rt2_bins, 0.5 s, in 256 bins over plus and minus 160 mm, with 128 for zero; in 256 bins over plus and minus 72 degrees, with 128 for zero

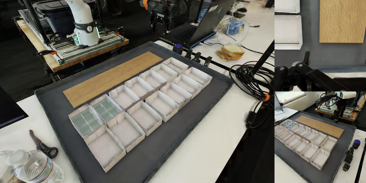R 445 230 156, 0 0 -100, -100 0 0, 88. Camera 919 -362 469, -52 47 -72, 66 75 1

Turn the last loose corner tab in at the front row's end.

1 128 128 128 128 128 128 1
